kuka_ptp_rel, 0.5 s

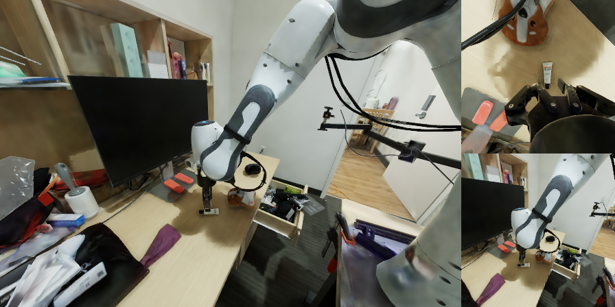R joints -8 38 12 -115 -16 152 -24, 589 49 51, -1 0 -100, -66 75 0, 48. Camera 268 378 520, 49 -74 -45, -82 -57 4

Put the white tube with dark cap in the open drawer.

PTP_REL {A1 0.35, A2 3.99, A3 -0.79, A4 1.48, A5 -1.12, A6 2.47, A7 -0.60}
GRIP(47.5)
